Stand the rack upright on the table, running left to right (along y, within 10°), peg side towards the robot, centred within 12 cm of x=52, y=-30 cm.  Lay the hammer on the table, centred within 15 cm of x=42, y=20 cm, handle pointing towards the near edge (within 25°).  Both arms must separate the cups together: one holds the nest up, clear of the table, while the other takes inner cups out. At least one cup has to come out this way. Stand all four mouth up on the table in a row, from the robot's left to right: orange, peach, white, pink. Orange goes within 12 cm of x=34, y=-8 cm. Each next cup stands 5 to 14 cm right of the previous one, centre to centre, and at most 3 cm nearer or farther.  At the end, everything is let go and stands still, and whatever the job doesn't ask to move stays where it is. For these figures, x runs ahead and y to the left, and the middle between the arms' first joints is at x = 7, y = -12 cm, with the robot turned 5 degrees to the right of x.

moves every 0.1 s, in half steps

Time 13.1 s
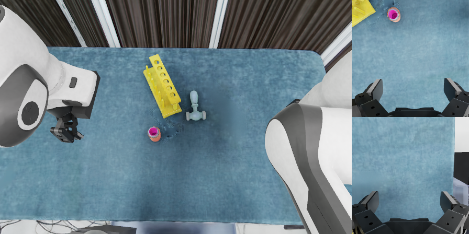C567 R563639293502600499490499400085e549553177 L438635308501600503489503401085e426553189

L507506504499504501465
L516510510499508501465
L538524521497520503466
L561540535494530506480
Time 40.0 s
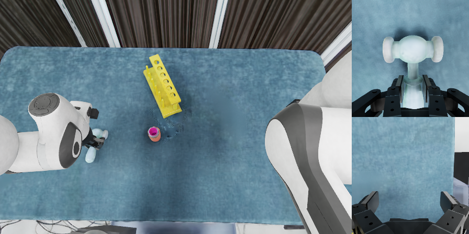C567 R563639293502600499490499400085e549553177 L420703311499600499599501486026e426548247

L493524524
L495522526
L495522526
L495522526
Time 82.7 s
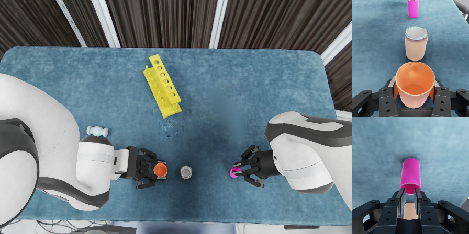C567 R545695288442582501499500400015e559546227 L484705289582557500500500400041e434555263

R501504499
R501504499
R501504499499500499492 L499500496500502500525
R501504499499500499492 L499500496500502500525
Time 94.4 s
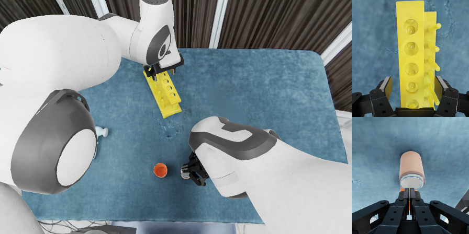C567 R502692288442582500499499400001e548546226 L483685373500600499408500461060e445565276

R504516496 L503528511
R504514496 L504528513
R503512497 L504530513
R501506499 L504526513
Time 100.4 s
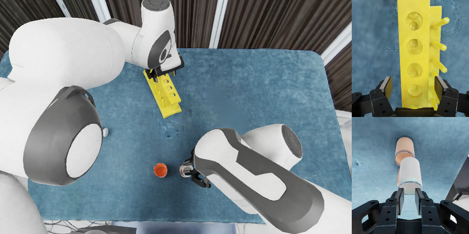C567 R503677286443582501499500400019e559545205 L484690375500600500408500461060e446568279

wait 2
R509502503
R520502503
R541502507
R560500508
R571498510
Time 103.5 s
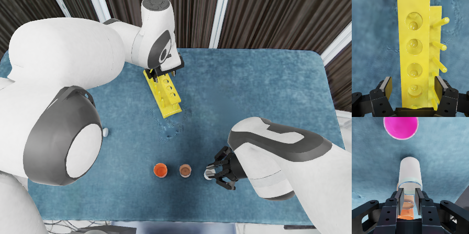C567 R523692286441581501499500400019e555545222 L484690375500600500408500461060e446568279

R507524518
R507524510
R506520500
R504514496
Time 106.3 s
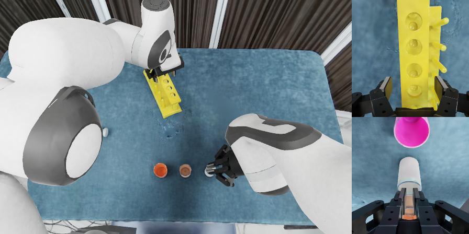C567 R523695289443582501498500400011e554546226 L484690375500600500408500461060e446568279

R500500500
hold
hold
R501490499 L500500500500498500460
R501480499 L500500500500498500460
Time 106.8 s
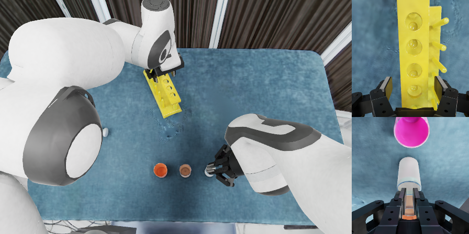C567 R523695288444583500499500400011e554546225 L484690375500600500408500461052e446568279

R504460499 L500500500500498500460
R507442498 L500500500500498500460
R534438500 L500500500500498500463
R559440496503502506500 L501500501500498500463
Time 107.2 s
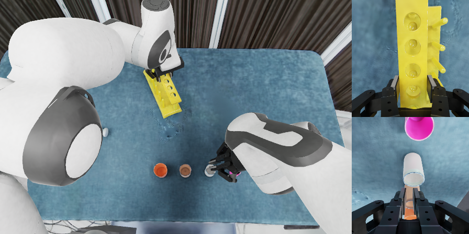C567 R525688291446584499500499400011e557545219 L484690375500600500408500461037e446568279

R571450491503502508500 L501500501500498500463
R583456489500504508500 L501492501500496500490
R586462489500502508500 L503486500500492500490
R586462492499502507500 L503480500500488500490
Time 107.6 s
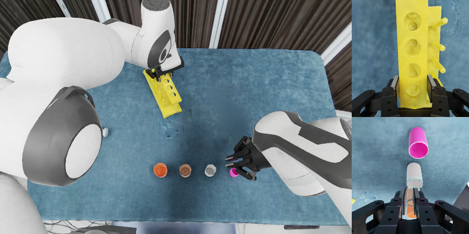C567 R538682291445584501499501400011e561545210 L484689375500600500409500459037e446567278

R559472494499502507500 L503480500500490500490
R561468501499502507500 L510468493500484500490
R567468503 L518458487500478500490
R579464505 L525446483500472500490
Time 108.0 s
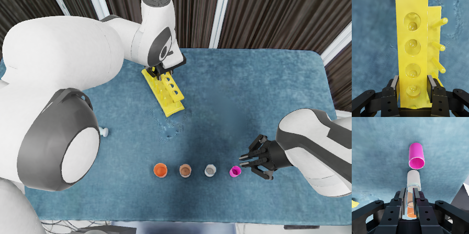C567 R548678291445583501499501400011e562545206 L484685374500600500412500452037e446566277

R562470505 L522456483500478500490
R567468503 L532468476499476499490
R571468502 L542480466499472499490
R582464502 L552490458499466499490
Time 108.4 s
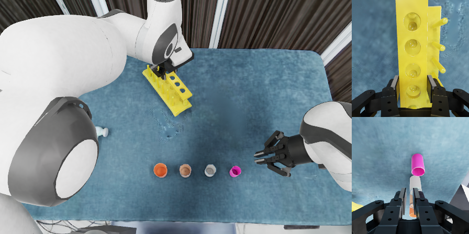C567 R558674293445583501498500400011e562546205 L489680371500600501419500441037e447564273

R565472502 L542494466499474499490
R569472503 L546496464499474499490
R574472502 L549496464500470497490
R582472502 L552496461500466497490
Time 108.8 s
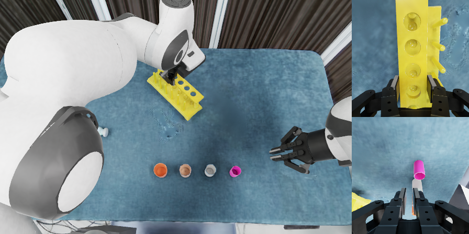C567 R568668294444583503497501400011e563546204 L496680366499600500428500430037e450563271

R591472504 L564496454500460497490
R595476503499496504500 L574496450500456497490
R576488502497494503500 L562496460501464499490
R568496502496494504500 L563496458501464499490
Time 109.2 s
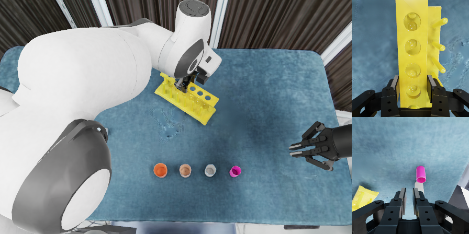C567 R579662295445583504495502400011e563546204 L506680358499600500443499418037e453562269

R559500502496494504500 L564496457503460497490
R548506499496494504500 L553496465501466496490
R541508498496494504500 L560496461501464496490
R535508495496492504500 L566496458501460496490
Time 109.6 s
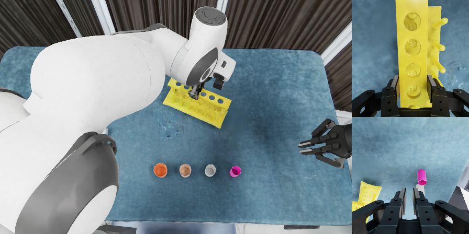C567 R585660296445583504495502400011e564546207 L515680352499600499459499409037e456561266

R528510494496492504500 L556496465503464497490
R523510494496492504500 L563496461503462497490
R518512493497494506500 L570498457503460497490
R514514491497494506500 L556498465501466496490
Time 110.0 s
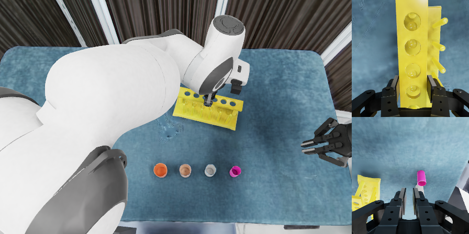C567 R586660296445583503496501400011e564546208 L525680344498600500479500402037e459561264

R514514491497494506500 L563498461501464496490
R514514491499494504500 L563498464501462496490
R513512496499496504500 L556498471501466496490
R510510498 L545514480501476496490
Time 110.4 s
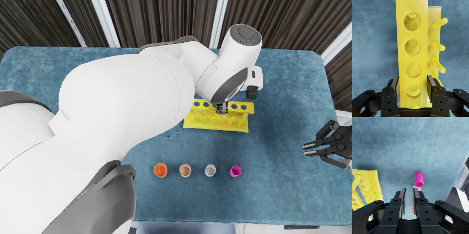C567 R588661295444583501498500400011e565545210 L532680339498600500494500400037e462561262

R503504503 L534526491501484496490
R499500504 L524536501501490496490
R494496506 L518544507501492496490
R493494504 L516544510501494496490
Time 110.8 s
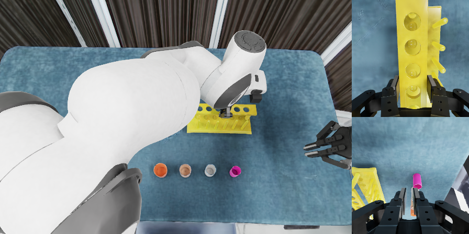C567 R589662295443582500499499400011e565545213 L534683337498600500498500400037e463562262

R492494506 L516540510
R493494504 L517534508
R493496502 L517530508
R494496500 L517526508
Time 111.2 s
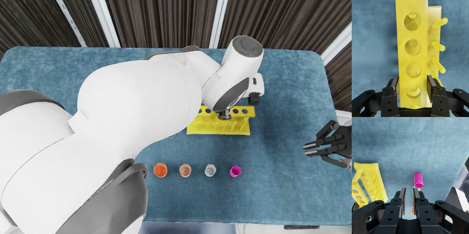C567 R588662295443582501498500400011e565545213 L534687337498600500499500400037e464564263

R494496500 L517524508
R494496500 L517522508
R494496500 L516520507
R496496499 L516516507
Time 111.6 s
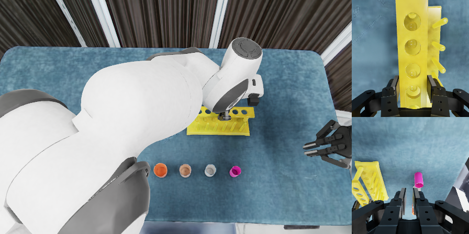C567 R588662295443582501498500400011e565545213 L534688337498600500499500400037e465564264

R496496499 L516514507
R496498499 L516512507
R496498499 L517512508
R496500499 L514512505
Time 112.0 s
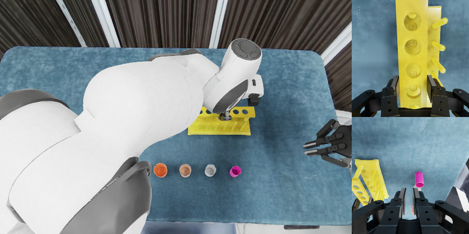C567 R588661296443582502498501400011e565545212 L535689337500600500500500400037e465565264

R497502497 L510508504
R496504496 L507504504
R497504497 L506500506
L504500504
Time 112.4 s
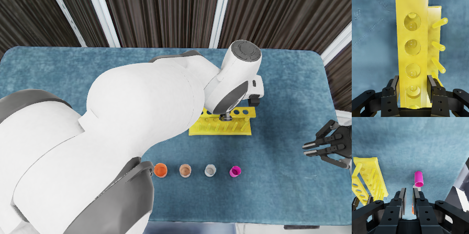C567 R588662295443582501498500400011e565545212 L535690337500600500500500400037e466565264

L504500504
L504500504
L503500503
hold
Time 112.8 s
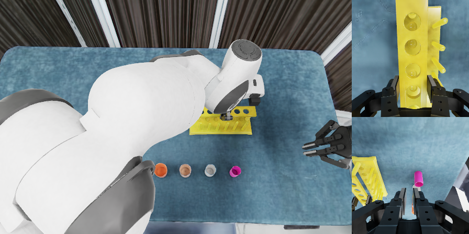C567 R588662295442582501498500400011e565545212 L536690338501600501500501400037e466565265

hold
hold
hold
R501500501499500499540 L499500499499502501519
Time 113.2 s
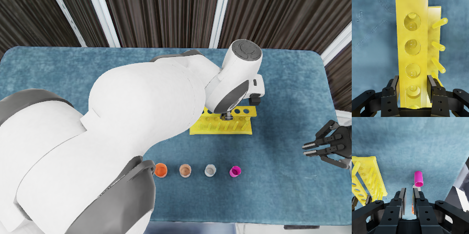C567 R588662295442582501498500400012e565545212 L536690338501600501500501400037e466566265

R501500501499500499540 L499500499499502501519
R501500501499500499540 L499500499499502501519
R501500501499500499533 L499500499499502501514
R501500501499500499520 L499488499
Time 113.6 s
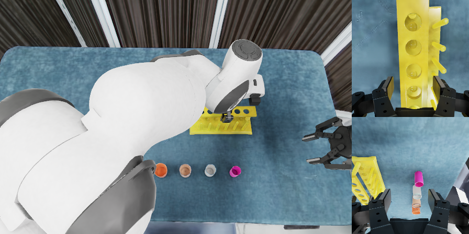C567 R588662295443582501498500400056e565545212 L536690338501600501500501400056e466566265

R501500499500500500508 L497478497
L497460497
L496444496
L493418493
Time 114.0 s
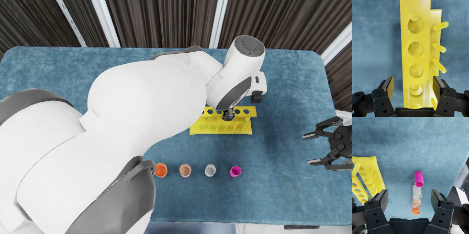C567 R588662295443582501498500400060e565545212 L537686339500600500500500400056e465565264

L491398492
L489402489
L489404489
L489416486
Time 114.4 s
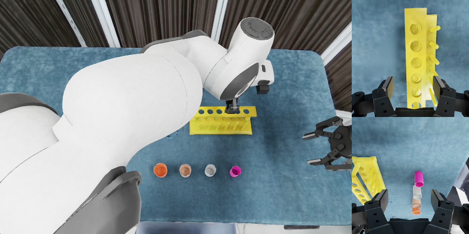C567 R588662295443582501498500400060e565545212 L537674340500600501500501400056e463561261

L489428486
L489444486
L490452487
L489460489
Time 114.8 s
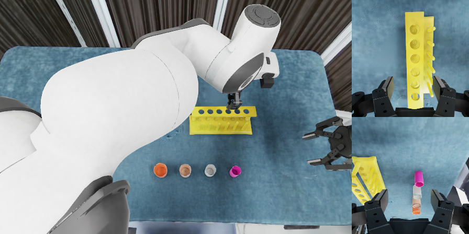C567 R588662295443582501498500400060e565545212 L537666339500600501500501400056e460559258

L489464489
L489466489
L489466489
L489470489
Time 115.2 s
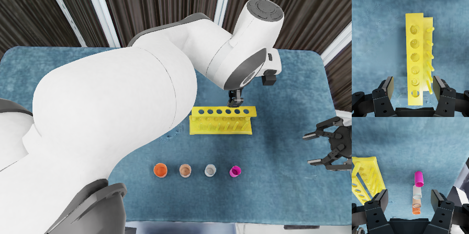C567 R588662295443582502498500400060e565545212 L537663339500600501500501400056e460558258

L489470489
L489470489
L489474489
L489478489
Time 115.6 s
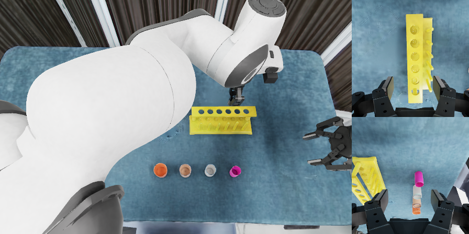C567 R588662295443582502498500400060e565545212 L537661340500600501500501400056e459558257

L489482489
L487486487
L489488489
L491492492
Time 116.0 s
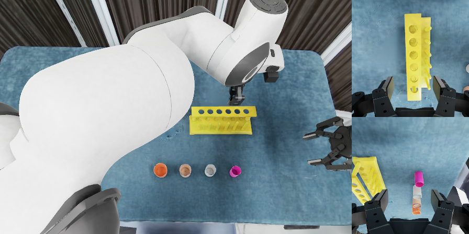C567 R588662295443582502498500400060e565545212 L537658339500600500499500400056e459557256

L493498493
L491502494
L493506496
L496504499
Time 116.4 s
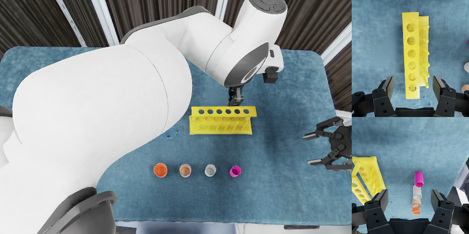C567 R588662295443582502498501400060e565545212 L536658338499600500499500400056e458557256

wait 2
L503498503
L503500503
L503500503
L503502503
L503502503
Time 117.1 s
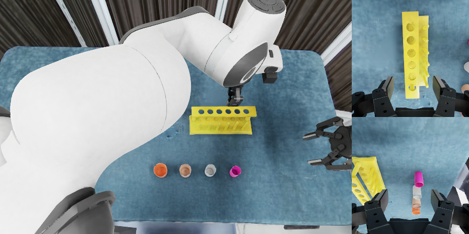C567 R588662295443582501498500400060e565545212 L536658338500600500499500400056e458557256

hold
hold
hold
hold
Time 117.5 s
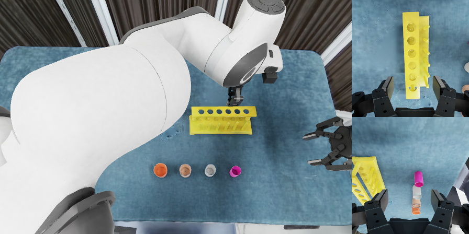C567 R588662295443582501498500400060e565545212 L536658338500600500499500400056e458557256

hold
hold
hold
hold
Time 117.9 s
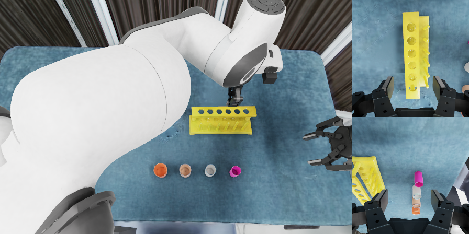C567 R588662295443582501498500400060e565545212 L536658338500600500499500400056e458557256

hold
hold
hold
hold
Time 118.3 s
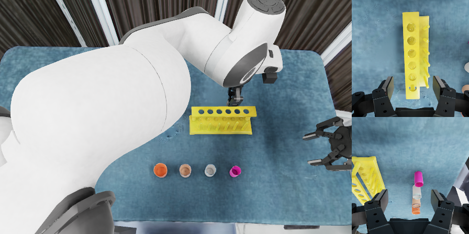C567 R588662295443582501498500400060e565545212 L536658338500600500499500400056e458557256

hold
hold
hold
hold
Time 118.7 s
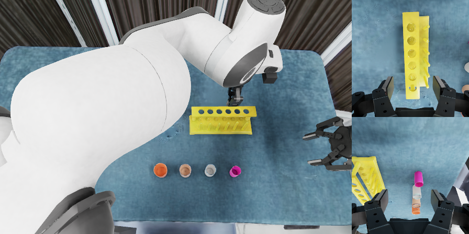C567 R588662295443582501498500400060e565545212 L536658338500600500499500400056e458557256

done
